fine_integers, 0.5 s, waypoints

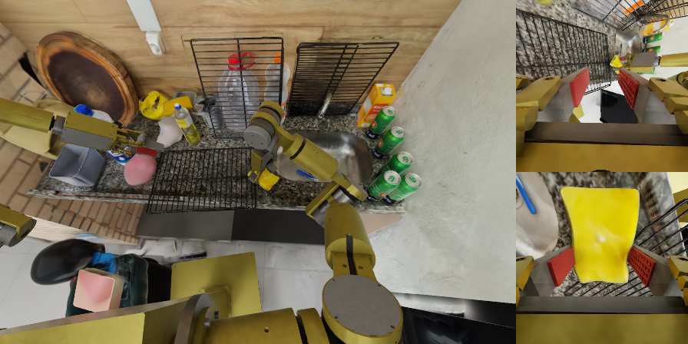R 457 -330 192, 2 7 -100, -66 75 4, 65. L 473 -13 420, 6 -68 -73, -15 -73 67, 42. Base. Camera 95 -280 916, 46 -4 -88, -14 -99 -2
45724,-32981,19213,-10983,29015,891,6539,47340,-1314,41979,23837,-1558,1498,4154,0,0,0

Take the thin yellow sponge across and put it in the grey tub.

49891,-19179,26139,-4191,28839,5955,6109,47284,-1298,41926,23953,-1553,1517,4380,-3,-2,-11
